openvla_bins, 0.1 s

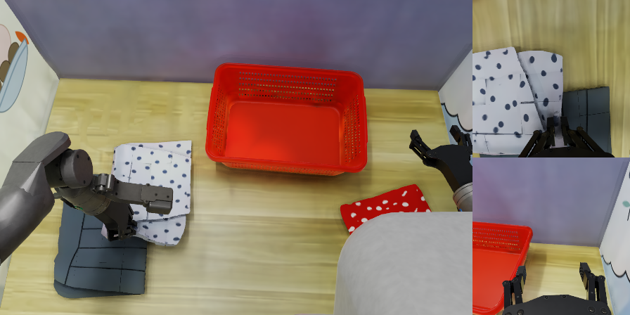R 379 -45 876, -14 -73 67, 99 -12 8, 72. L -208 141 914, 24 48 84, -1 87 -49, 9. Camera 980, 0 -45 -89

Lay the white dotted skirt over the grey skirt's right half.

128 128 128 128 128 128 255 127 135 125 125 128 129 0
